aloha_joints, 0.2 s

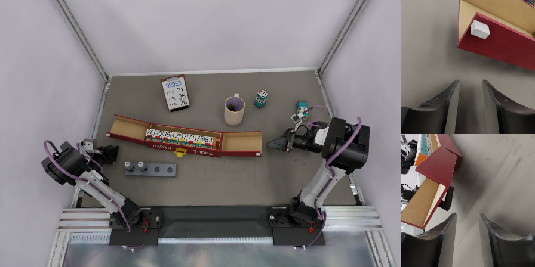R joints -21 110 45 -15 -79 -27, 300 -247 47, 39 90 -18, 48 -37 -80, 31. L joints 52 116 20 78 64 2, 307 446 29, 96 -24 -15, -20 -95 24, 33. Camera -157 10 965, 49 4 -87, 0 -100 -5
[0.901, 2.028, 0.349, 1.359, 1.115, 0.043, 0.35, -0.373, 1.918, 0.777, -0.260, -1.382, -0.465, 0.34]

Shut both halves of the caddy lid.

[0.847, 2.050, 0.370, 1.397, 1.062, -0.004, 0.00, -0.307, 1.875, 0.657, 0.126, -1.355, -0.143, 0.00]
